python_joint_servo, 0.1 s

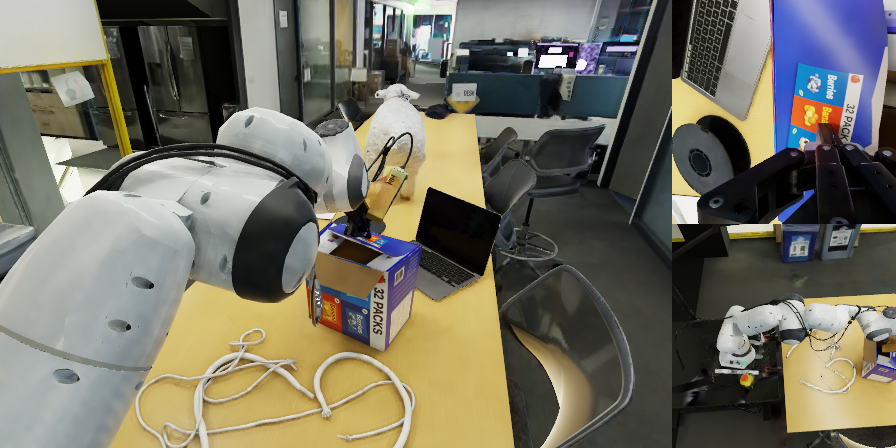R joints -13 47 13 -70 -23 144 -67, 864 -74 237, 45 -12 -88, -86 22 -47, 0. Camera -7 -272 706, 85 27 -44, 30 -95 -1
arm.servo_j([-0.231, 0.824, 0.233, -1.226, -0.406, 2.506, -1.168])
arm.gripper.move(0.000)

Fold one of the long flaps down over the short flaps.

arm.servo_j([-0.252, 0.785, 0.248, -1.298, -0.390, 2.523, -1.171])
